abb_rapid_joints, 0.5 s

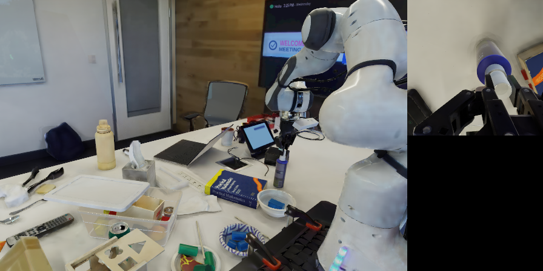R joints -47 46 0 -95 0 142 -41, 491 472 181, 0 0 -100, -99 11 0, 23. Camera -559 -98 652, 64 69 -33, 74 -67 3
MoveAbsJ [-46.8,45.6,0.4,-95.1,-0.1,141.6,-41.1], vmax, fine, tool0;
g_MoveTo 22.6;

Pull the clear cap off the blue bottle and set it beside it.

MoveAbsJ [-46.7,41.0,0.3,-96.6,-0.3,138.6,-41.1], vmax, fine, tool0;
g_MoveTo 0.0;
